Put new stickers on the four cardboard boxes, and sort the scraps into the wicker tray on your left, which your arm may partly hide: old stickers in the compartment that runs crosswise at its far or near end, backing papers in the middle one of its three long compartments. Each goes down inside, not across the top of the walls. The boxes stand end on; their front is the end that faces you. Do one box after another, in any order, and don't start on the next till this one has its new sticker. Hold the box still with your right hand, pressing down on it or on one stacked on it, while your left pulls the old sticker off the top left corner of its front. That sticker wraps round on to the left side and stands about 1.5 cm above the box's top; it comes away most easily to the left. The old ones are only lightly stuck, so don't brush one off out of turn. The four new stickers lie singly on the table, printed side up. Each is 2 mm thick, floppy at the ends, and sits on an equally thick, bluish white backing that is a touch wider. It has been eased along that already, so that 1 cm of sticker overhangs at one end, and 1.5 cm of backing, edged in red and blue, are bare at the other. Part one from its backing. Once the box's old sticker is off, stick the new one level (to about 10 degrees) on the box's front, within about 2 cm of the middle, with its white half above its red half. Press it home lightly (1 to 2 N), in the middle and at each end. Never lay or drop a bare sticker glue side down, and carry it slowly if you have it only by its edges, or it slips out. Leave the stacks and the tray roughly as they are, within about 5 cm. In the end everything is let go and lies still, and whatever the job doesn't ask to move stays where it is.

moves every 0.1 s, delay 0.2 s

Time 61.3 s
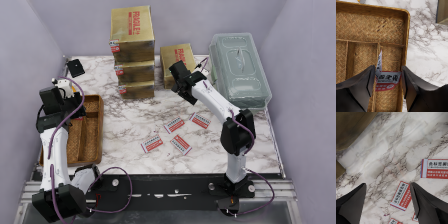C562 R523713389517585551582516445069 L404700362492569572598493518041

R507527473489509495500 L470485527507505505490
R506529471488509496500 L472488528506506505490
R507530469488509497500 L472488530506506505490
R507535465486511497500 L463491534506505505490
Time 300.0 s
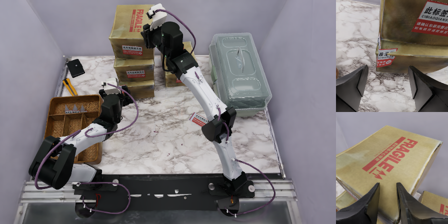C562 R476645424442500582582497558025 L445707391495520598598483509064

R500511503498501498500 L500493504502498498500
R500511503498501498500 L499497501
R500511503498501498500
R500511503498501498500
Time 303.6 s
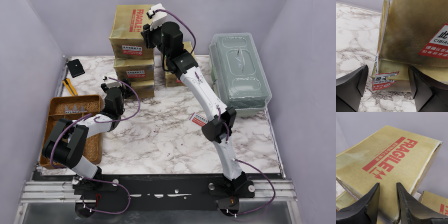C562 R476645424442500582582497558025 L444711402491517598597479512064

R500511503498501498500
R500511503498501497500
R500511503498501498500
R500511503498501498500
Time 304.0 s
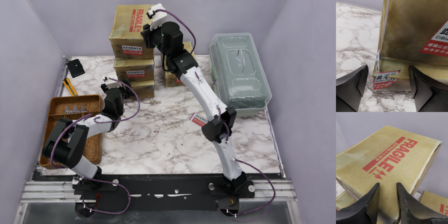C562 R476645424442500582582497558025 L444711402492517598597480512064

R500511503498501498500 L500500500500500500467
R500511503498501497500 L500500500500500500467
R500511503498501497500 L499501500500499500476
R500511503498501498500 L501501500499501502486
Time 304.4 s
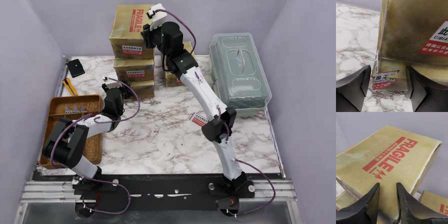C562 R476645424442500582582497558025 L444711402491516598597478512046

R500511503498501498500 L502501500499501503487
R500511503498501498500 L502501500499501503487
R500511503498501498500 L502501500499501503490
R500511503498501498500
R500511503498501498500
R500511503498501498500 L498500500
R500511503498501498500 L496499500
R500511503498501498500 L492498499
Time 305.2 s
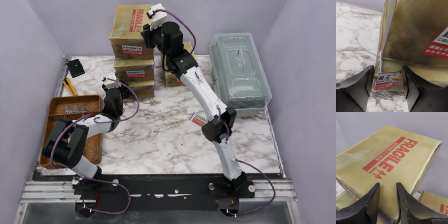C562 R476645424442500582582497558025 L444711402491516598597478512044

R500511503498501498500 L490497498
R500511503498501498500 L487495495
R500511503498501498500 L484494493499500500490
R500511503498501498500 L483491482499499500490
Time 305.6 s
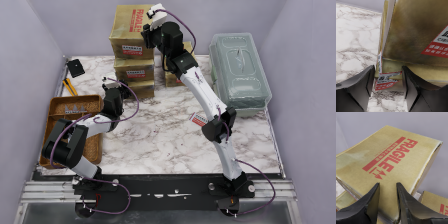C562 R476645424442500582582497558025 L444711402493517598597479510041

R500511503498501498500 L481489471500497500491
R500511503498501498500 L481486458500496499490
R500511503498501498500 L487485454501496495490
R502503501501501500500 L491488462501496494490
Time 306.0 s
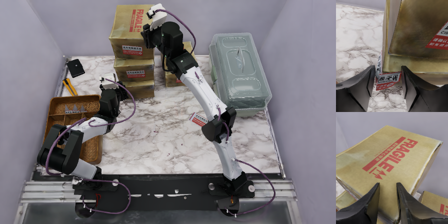C562 R476645424442500582581497558025 L439708394494518598599485509040

R503495499504501502500 L494493469501496493490
R505485497507501504500 L497500481500496493490
R505477496510501506500 L497504489499496493490
R506471497511501507500 L498504494500496493490
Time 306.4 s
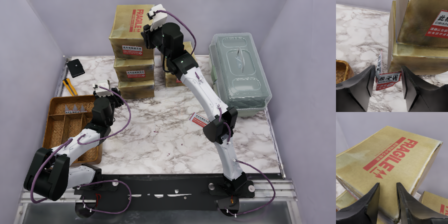C562 R477645423442499581581497558025 L437704386494516598599486509040

R506467497512501508500 L498501496501496492490
R507464497512502508500 L498500497502497492490
R507465498512502508500 L499499497502497492490
R507462497512502508500 L500498497502497492490
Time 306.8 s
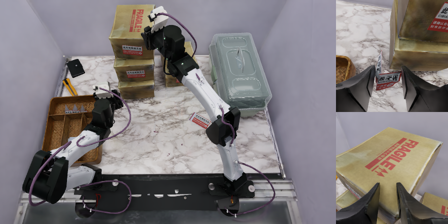C562 R477645422441496581581497559025 L437706385493519598599487510040

R508459496513502508500 L500494499503497492490
R508457496513502509500 L501494500503498493490
R509454495514502509500 L501496501502499495490
R509451494515502510500 L501498501501500497490
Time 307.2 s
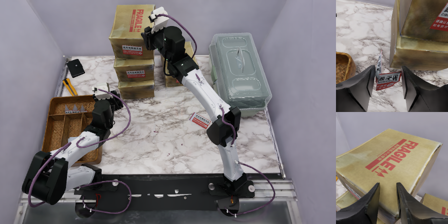C562 R477645422441494581581497559025 L437706384491518598598483512040

R510450494515502510500 L501498501
R510451494515502510500
R510451494514502510500
R510451494514502509500
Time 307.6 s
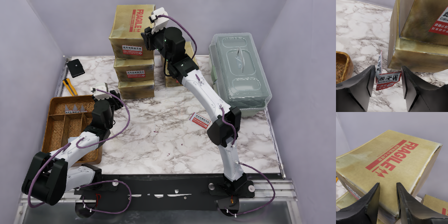C562 R477645422441493581581497559025 L437706384491518598597480512040

R510451495514502509500
R510451494514502509500
R510452495514502509500
R510452495513502509500
R509453495513502509500
R509454495513502509500
R509457496512502508500
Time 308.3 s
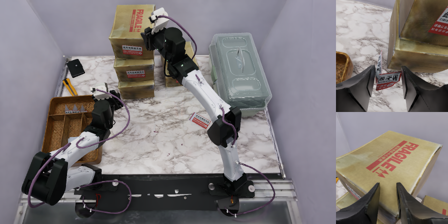C562 R477644421441492580581497559025 L437705384491517598597480512040

R507464497510502507500
R505475499508501505500
R503486501505501504500
R502494502502501502500
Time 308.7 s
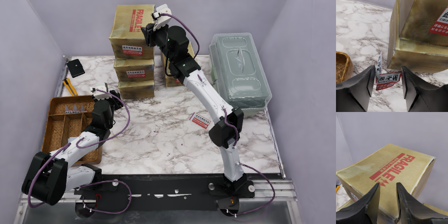C562 R478634420442482579581496559025 L437705384491517598597480512040

R501499503
R501502503
R500504503
R499509503
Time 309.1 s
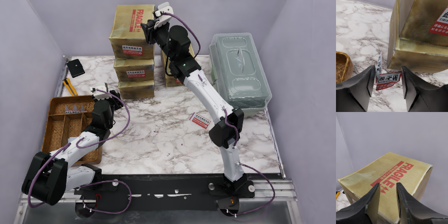C562 R479630419443477579581496558025 L437705384491517598597480512040

R498512504497500499500
R498511504
R498511503
R497511503
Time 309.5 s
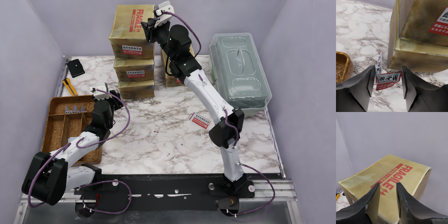C562 R479630419443476579581496558025 L437705384491517598597480512040

R497511503
R504514497496500496540 L495496501498501501490
R510516490494499494540 L490493501495503502490
R519520480491498491532 L483489502491505503490
R529510468491497490506 L478487502488506504490
R537498462493497491500 L478491500485508505490
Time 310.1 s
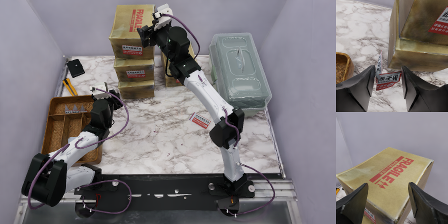C562 R479640419442487580581496558066 L435703385493519598598481511040

R540493460494496491500 L480501498482510505490
R537501462493496489500 L482509496480511506490
R533516464490495487500 L482511495480511505490
R521522475491495488500 L490513495483510504490
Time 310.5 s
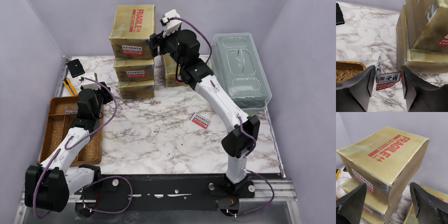C562 R491638408441498580580495559069 L426696387496527596599486509040

R520530476489495487500 L489516496483510504490
R522531476488495487500 L487518496482510504490
R526534471487494486500 L481516498481510504490
R530532468487494485500 L478515498482510504490
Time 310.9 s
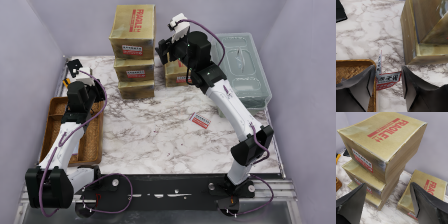C562 R497645402439513578578492562069 L421697387502540592600490502040

R530530466488494485500 L479517497481511504490
R527531467488494486500 L481521495481511504490
R525537469487493485500 L481524495481511504490
R525542471485493485500 L481526494481511503490
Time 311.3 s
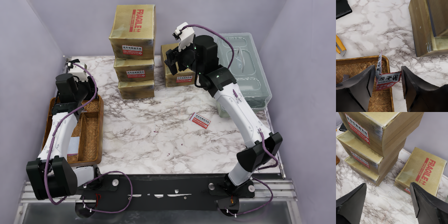C562 R507654393440532574575490565069 L411699388505554584600496496040

R524542474486494485500 L481526494482511503490
R523544474485494485500 L485523494485509502490
R522544474486493486500 L490520493487508501490
R521541475486493487500 L493517493489507501490
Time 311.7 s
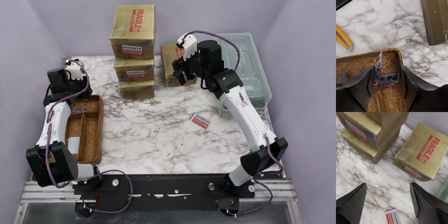C562 R513664388444548567572489568069 L404703389508564576599499490040

R521543476486493487500 L496512495492505500490
R520543477486493487500 L498509495494503499490
R518544478486493487500 L501507495496502498490
R517547480486494487500 L501505496496501498490
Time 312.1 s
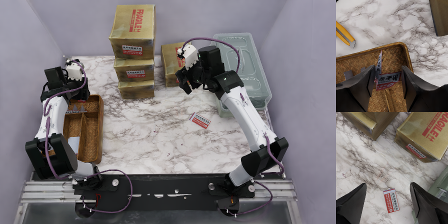C562 R519676383449563558568489572069 L403706388510569571599501485040

R516549483486494487500 L501505497497501498490
R516553485485494486500 L500505497497500498490
R516556489485495486500 L500504498497500498490
R515560491484495485500 L500503498
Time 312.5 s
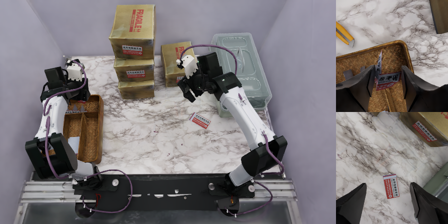C562 R523687378455575548564489576069 L403707387511570571599500484040

R515562491484496485500
R512548493487497488500
R512546493488497489500
R511547494488496489500
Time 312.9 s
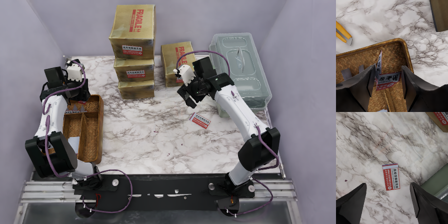C562 R526702376464586537560491580069 L403708387512571569599498484040

R511554494486496487500
R509548494488497489500
R509549493488497489500
R508544493489497490500
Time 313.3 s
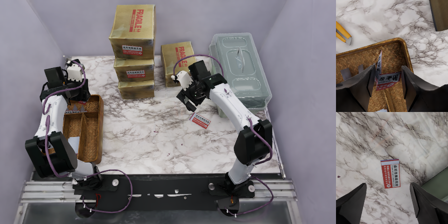C562 R528713377472592528558493581069 L403708387513572569599498484040

R506542495489496491500
R506541495489496491500
R505535495491497492500
R504526495493497494500
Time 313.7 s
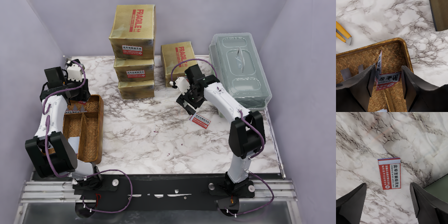C562 R530724376479596520556495583069 L403708387513572569599498484040

R503521496494497495500
R501519496495497496500
R500518496495497496500
R500516496495497497500
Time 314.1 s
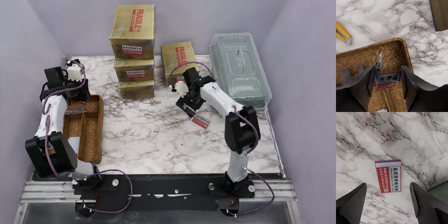C562 R531730376484598515556496583069 L403708387513572569599498484040

R499515497495497497500
R499515497495497497500
R499512498496497498500
R498508498497497499500
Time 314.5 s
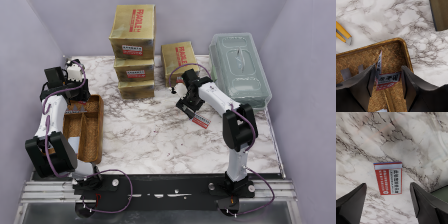C562 R532734376487598512555497583069 L403708387513572569599498484040

R498504498498497499500
R497503498
R498503498
R497503498
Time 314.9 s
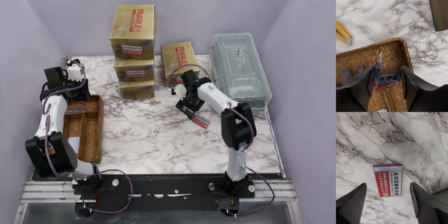C562 R532735376488599512555497584069 L403708387513572569599498484040

R498503497
R499503497
R500502496
R501501497
R501500498
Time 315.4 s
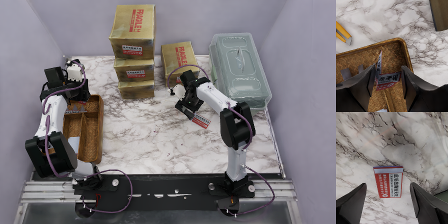C562 R531736376488599511553497585069 L403708387513572569599498484040

hold
hold
hold
hold
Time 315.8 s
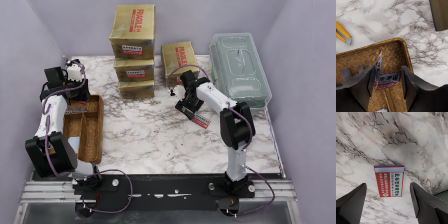C562 R532736375488599510553498585069 L403708387513572569599498484040

hold
R500503501 L499505500
R499506501500500501500 L499510500
R499513502500500502500 L499521500
R499517503 L500531498
R498517503 L501535496
R499517500499500503500 L501532497
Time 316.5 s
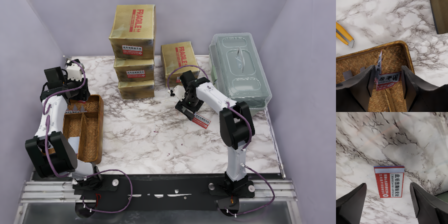C562 R531737376488599510553498585069 L402709388512570570599499484040

R499515499 L500528499
R499513498 L500528498
R499512497 L500527497
R500512497 L501525496
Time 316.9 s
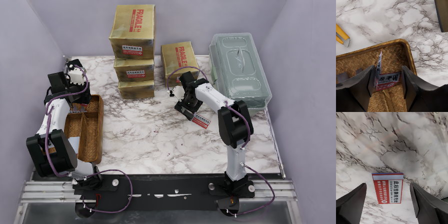C562 R531740377487599510552498585069 L402715388512570571599499484040

R500511496 L501522496
R500513496 L501522495498501499515
R501514496 L501523495497501499515
R501514496 L502522494497501499513
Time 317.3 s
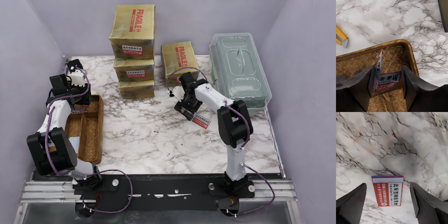C562 R530741377487599510552498585069 L402717388512569571599500484041

R501513496 L503519495497501499500
R501512497 L504517494497501499500
R500510497 L504515494496501499500
R501509496 L504515493496501499500
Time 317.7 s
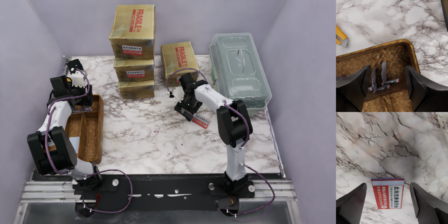C562 R530742377487599510552498585069 L401719388511569572599500485054

R501508496 L504516493496501499500
R501508496 L504515494496501499500
R501508496 L503510496497501499500
R501506496 L502504499
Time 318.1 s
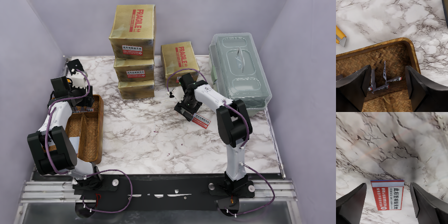C562 R530743377487599510552498585069 L402722387512570570599499485054

R501503499
hold
hold
hold
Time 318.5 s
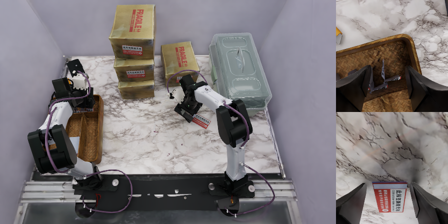C562 R530744376486599509552500585069 L402723387512571569599498484054

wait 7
R501502499500500500477
R501501499500500500477
R501502499500500500483
R501502498500500500493
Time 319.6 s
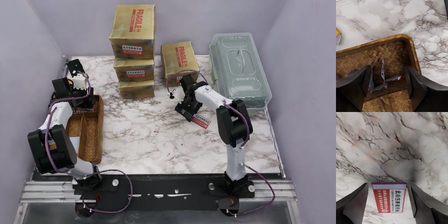C562 R530744377485598510552500585053 L402723387512571569599498484054

R501502498500500500493
R501502498500500499493
R501502498
R501502498
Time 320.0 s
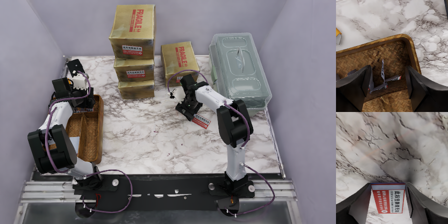C562 R530744377485598510552500585053 L402723387512571569599498484054

R501501498
R501500498
R499495497499499499490
R498491495499498499490
R487490486499492499490
R477489477499486499490
R468489469500480498490
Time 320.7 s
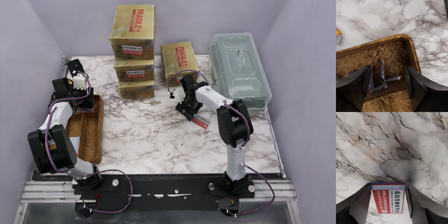C562 R530744377485598510552500585053 L402723387512571569599498484054

R461489462500476498490
R468489469500481499490
R471489472500481500490
R471489473501481500490
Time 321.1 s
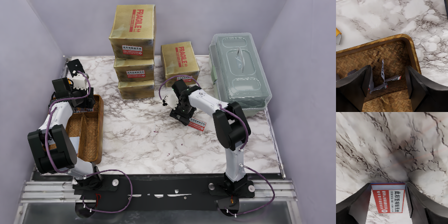C562 R520744367485599506533500594053 L402723387512571569599498484054

R476489476501484500490
R470489471501482500490
R467488470501480500490
R473489475501483500490
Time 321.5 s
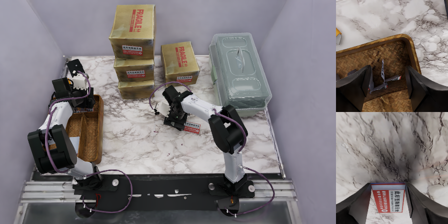C562 R513744361484599503518500598053 L402723387512571569599498484054

R472489475501483500490
R474490475501483500490
R480492481501487500490
R486494486501490500490
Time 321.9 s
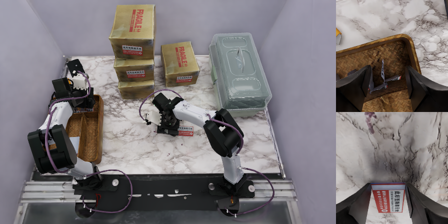C562 R505744353484599501501499600053 L402723387512571569599498484054

R493496493500495500525
R496498496500497499525
R497498497500498499521
R497498497
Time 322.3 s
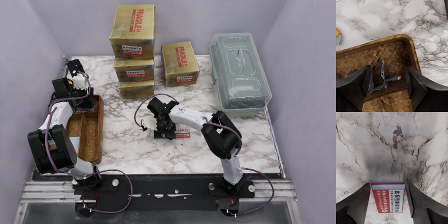C562 R501744350483599500493499600076 L402723387512571569599498484054

R498492498
R498486498
R499480495499503499492
R500474491498508499492
R500472487497515500494
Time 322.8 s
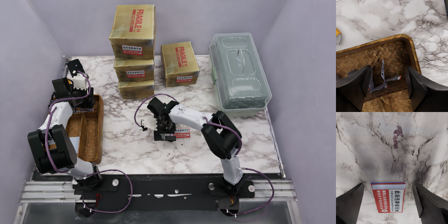C562 R502744349484599499493500600075 L402723387512571569599498484054

R500471483497522501500
R501470481497527502500
R501470479497528502500
R501475481497522501500
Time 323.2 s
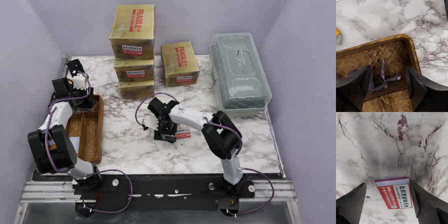C562 R503742347486599497509504600070 L402723387512571569599498484054

R502479481497520500500
R502482482497519500500
R504482481497518500500
R502480485498514501500
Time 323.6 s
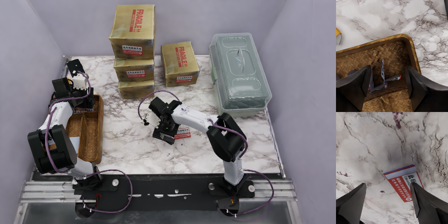C562 R504740343485599497529507595070 L402723386512571569599498484054

R500480487499514501500
R500480487499514501500
R502482486498516500500
R502482486498515500500
